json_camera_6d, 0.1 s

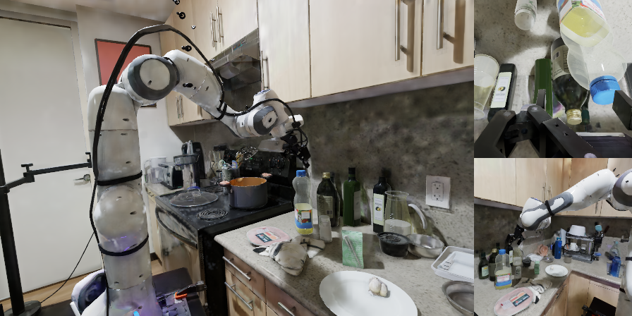R 265 30 979, 50 78 37, -51 -7 86, 72. Camera 411, -6 -99 -11
{"arm": {"position": [0.265, 0.030, 0.979], "rotation": [-0.698, 0.619, -0.361, -0.509, -0.074, 0.858], "gripper": 0.072}}

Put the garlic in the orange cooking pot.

{"arm": {"position": [0.271, 0.044, 0.942], "rotation": [-0.726, 0.591, -0.351, -0.484, -0.077, 0.872], "gripper": 0.072}}
